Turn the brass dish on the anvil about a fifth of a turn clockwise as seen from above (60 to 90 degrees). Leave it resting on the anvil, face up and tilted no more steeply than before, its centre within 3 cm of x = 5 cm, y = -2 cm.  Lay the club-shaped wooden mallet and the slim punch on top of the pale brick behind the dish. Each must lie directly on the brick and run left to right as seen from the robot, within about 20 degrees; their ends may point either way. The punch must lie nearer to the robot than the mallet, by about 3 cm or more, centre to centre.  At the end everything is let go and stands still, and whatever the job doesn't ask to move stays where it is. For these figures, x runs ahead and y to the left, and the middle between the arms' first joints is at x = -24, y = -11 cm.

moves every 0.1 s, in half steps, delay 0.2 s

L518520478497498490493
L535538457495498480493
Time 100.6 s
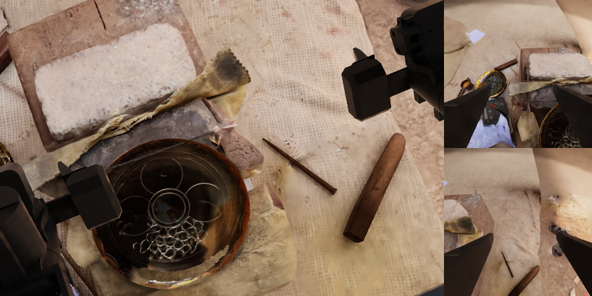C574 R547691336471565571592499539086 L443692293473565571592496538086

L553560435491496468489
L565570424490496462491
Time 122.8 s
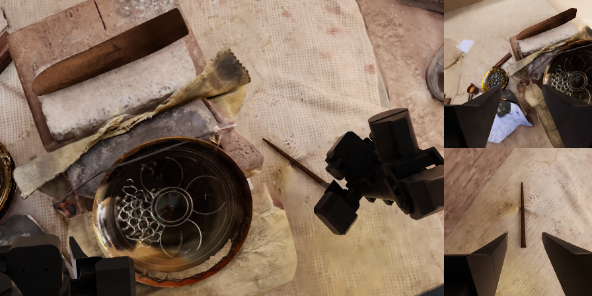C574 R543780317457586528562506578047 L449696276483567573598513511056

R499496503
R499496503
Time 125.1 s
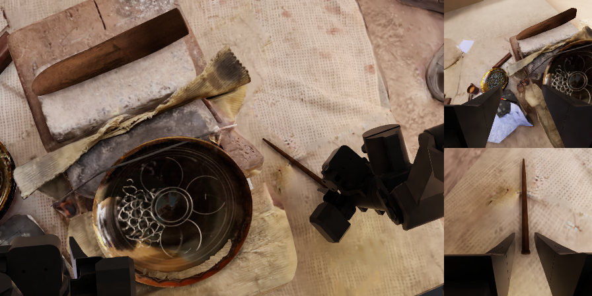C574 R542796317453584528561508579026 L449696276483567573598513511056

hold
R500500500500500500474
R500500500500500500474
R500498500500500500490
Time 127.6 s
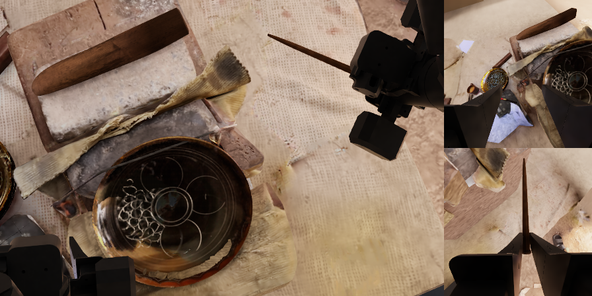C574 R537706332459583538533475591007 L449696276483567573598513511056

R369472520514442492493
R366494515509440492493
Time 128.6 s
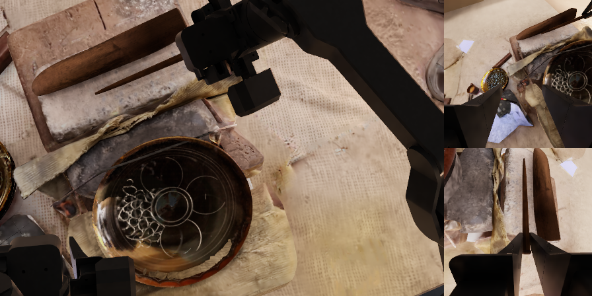C574 R491706338446583510460464584007 L449696276483567573598513511056

hold
hold
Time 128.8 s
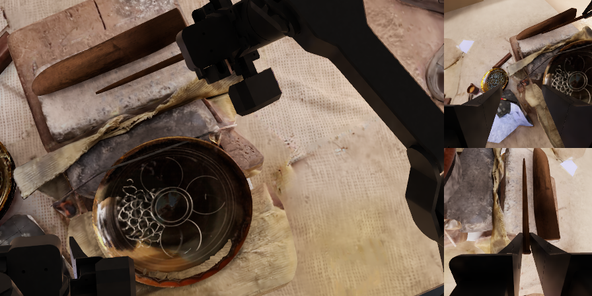C574 R491706338446583510460464584007 L449696276483567573598513511056

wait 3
R489510497
R477518497
R476520495
R481518495498500501493
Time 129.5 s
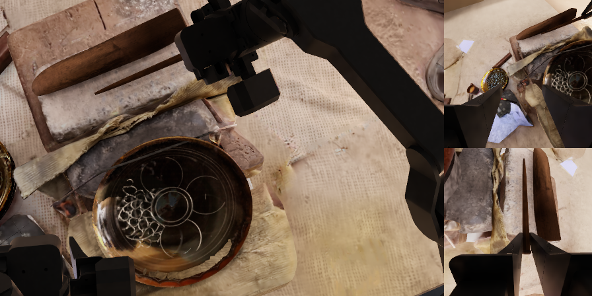C574 R489707337446583511460464584007 L449696276483567573598513511056

R490514499
R495510499
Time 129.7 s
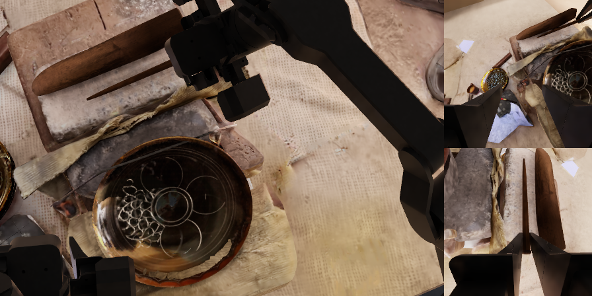C574 R487709337446583510460464584007 L449696276483567573598513511056

R496508498
R497508499
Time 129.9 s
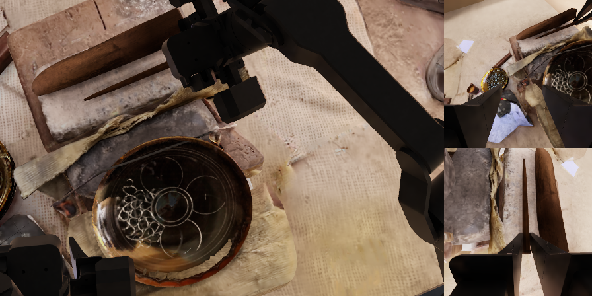C574 R487710337446583510461464585007 L449696276483567573598513511056

R499506498
hold
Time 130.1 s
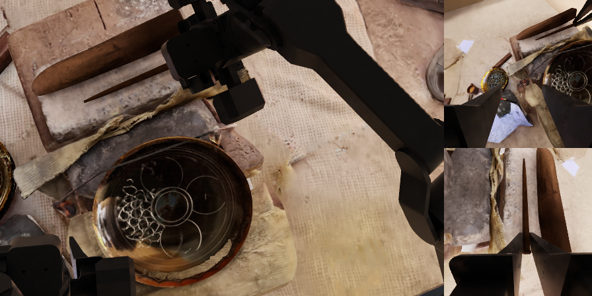C574 R486711337445583510461464584007 L449696276483567573598513511056

R500500500500500500514
R500500500500500500510
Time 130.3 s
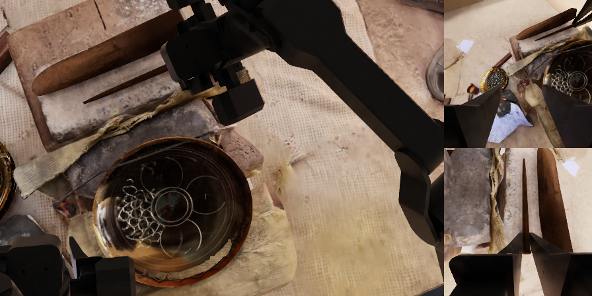C574 R486711337445583510461464584007 L449696276483567573598513511056

R500498500501500502509
R500502500500500500495
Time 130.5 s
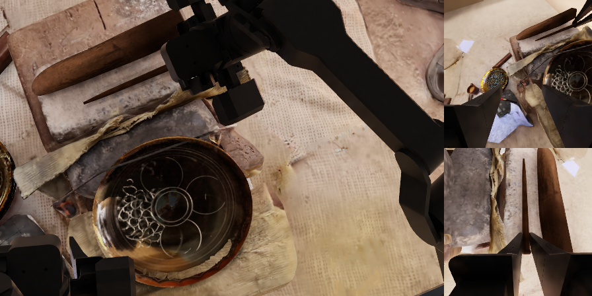C574 R486711337445583510461464584022 L449696276483567573598513511056

hold
hold
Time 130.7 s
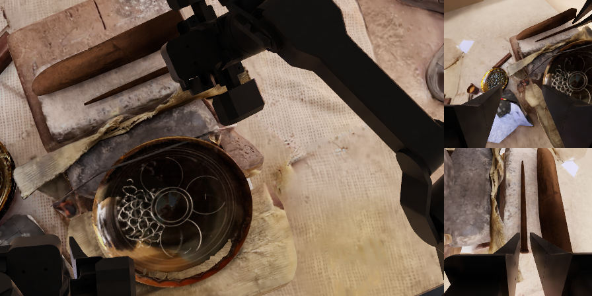C574 R486711337445583510461463584017 L449696276483567573598513511056

hold
hold
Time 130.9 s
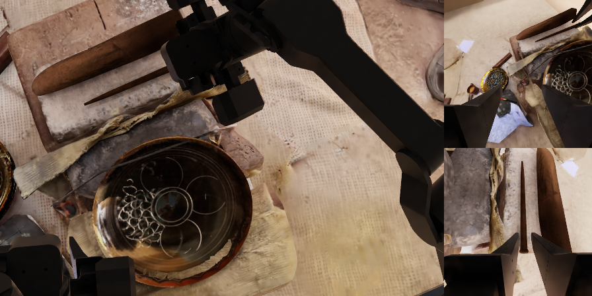C574 R486711337445583510461463584017 L449696276483567573598513511056

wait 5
R511482498
R521464497
R537450500503502501505
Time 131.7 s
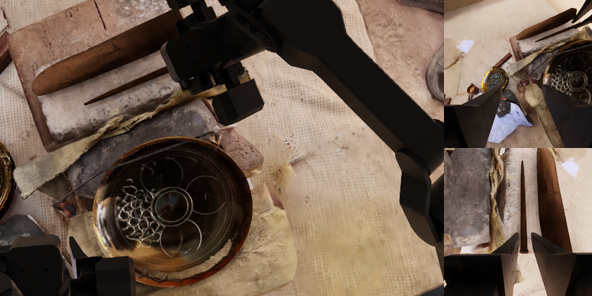C574 R486711337445583510461464584017 L449696276483567573598513511056

R544450500504506502505
R559448506508514502516
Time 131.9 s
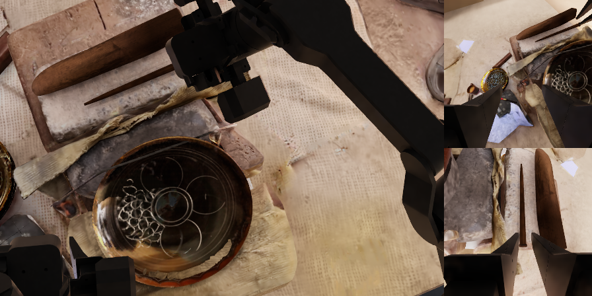C574 R490706337445583511461464585019 L449696276483567573598513511056

R571448508511520503512
R562458508511518503510
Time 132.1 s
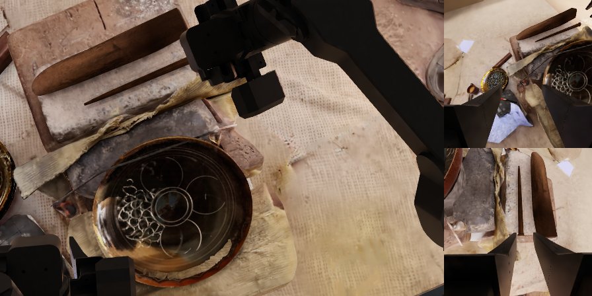C574 R495700337445582514465461585029 L449696276483567573598513511056

R545472506508512502500
R520486502504504502500
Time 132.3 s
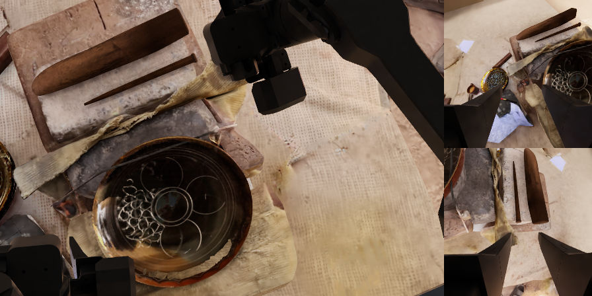C574 R502696338445581523472457586036 L449696276483567573598513511056

R507496500
hold
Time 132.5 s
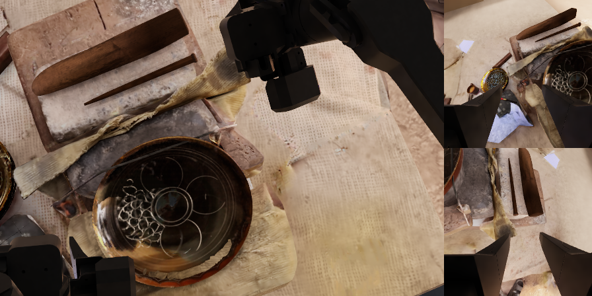C574 R504694338445580525473455586040 L449696276483567573598513511056

hold
hold
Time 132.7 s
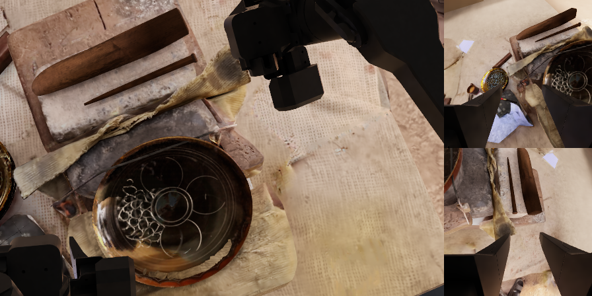C574 R504694338445580524474456586040 L449696276483567573598513511056

hold
hold
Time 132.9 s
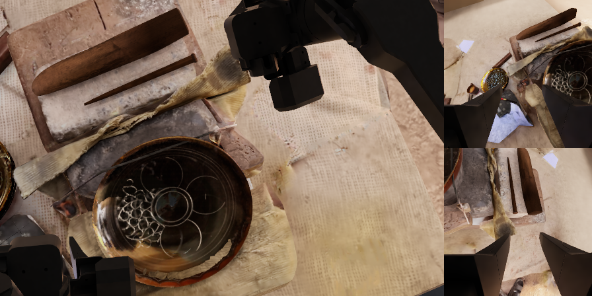C574 R504694338445580525474456586040 L449696276483567573598513511056

hold
hold
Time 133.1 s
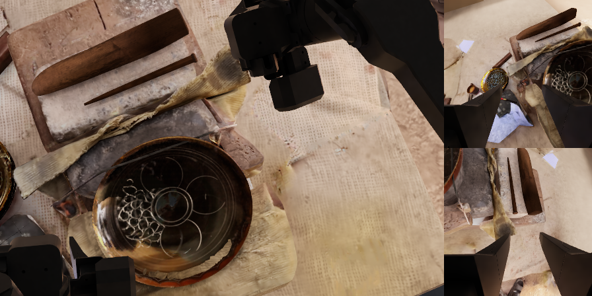C574 R504694338445580525474456586040 L449696276483567573598513511056

hold
hold
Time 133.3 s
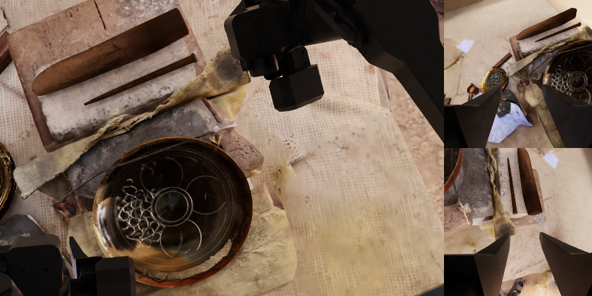C574 R504694338445580525474456586040 L449696276483567573598513511056

hold
hold
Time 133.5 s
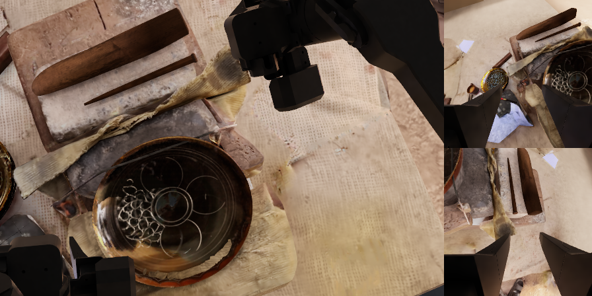C574 R504694338445580525474456586040 L449696276483567573598513511056

hold
hold
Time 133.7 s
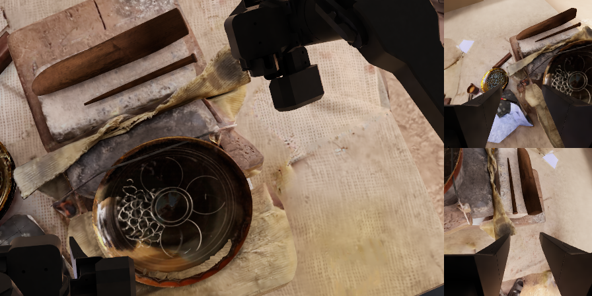C574 R504694338445580525474456586040 L449696276483567573598513511056

hold
hold
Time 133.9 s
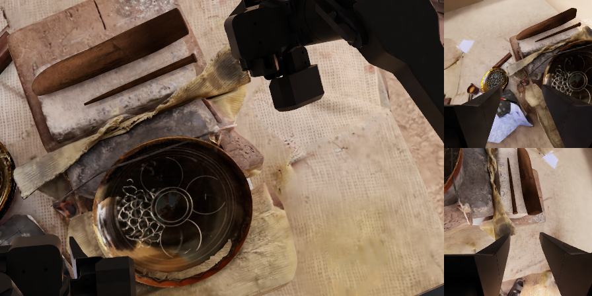C574 R504694338445580525474455586040 L449696276483567573598513511056

done
